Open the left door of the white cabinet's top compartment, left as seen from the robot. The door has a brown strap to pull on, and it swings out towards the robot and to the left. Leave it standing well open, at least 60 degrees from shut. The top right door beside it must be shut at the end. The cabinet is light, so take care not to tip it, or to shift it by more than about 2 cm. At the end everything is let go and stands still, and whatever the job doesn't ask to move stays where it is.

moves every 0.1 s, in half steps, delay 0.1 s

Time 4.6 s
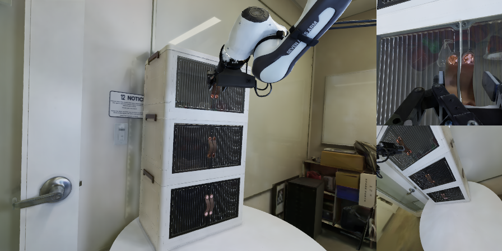C501 R531464451488543590401501487054e597417302

R493494513
R492494511501498501491
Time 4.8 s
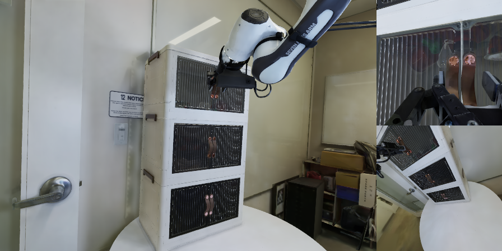C501 R531465452488543590401501487054e596417302

R489494511501498501491
R490492507501498501493
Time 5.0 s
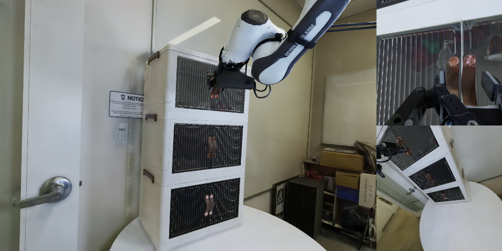C501 R531465453488543590401500487048e596417303

R492490506
R493490504
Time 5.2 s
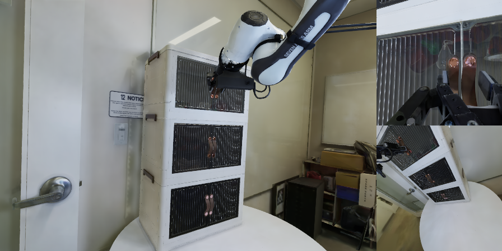C501 R530465453488543590401500486045e596417304

R493490504
R493490504
R493488504
R493488504
R493488504
R493488501501500501490
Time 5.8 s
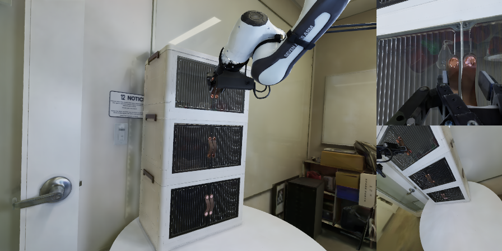C501 R530465453488543590401500486045e596417304

R493488501501500501490
R494490503501500501485
